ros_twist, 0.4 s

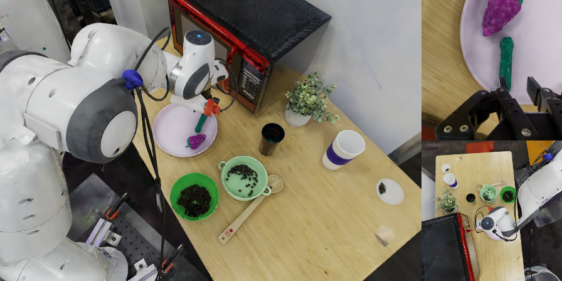R 582 129 83, -2 2 -100, -33 94 3, 33. Camera 172 -264 940, 35 29 -89, 64 -77 0

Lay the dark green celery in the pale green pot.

twist: {linear: {x: 0.002, y: -0.001, z: 0.000}, angular: {x: 0.01, y: -0.01, z: -0.01}}
gripper: {position: 0.034}
